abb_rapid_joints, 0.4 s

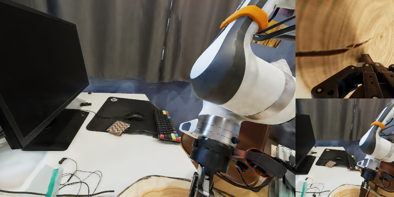R joints 11 17 42 -147 96 160 -62, 226 407 88, -18 60 -78, -26 73 63, 0. Camera 214 593 398, 62 -70 -36, -71 -69 12
MoveAbsJ [10.8,16.6,42.1,-146.8,96.1,159.7,-61.8], vmax, fine, tool0;
g_MoveTo 0.0;

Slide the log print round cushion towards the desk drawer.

MoveAbsJ [3.1,12.4,35.3,-151.0,81.6,151.7,-57.2], vmax, fine, tool0;
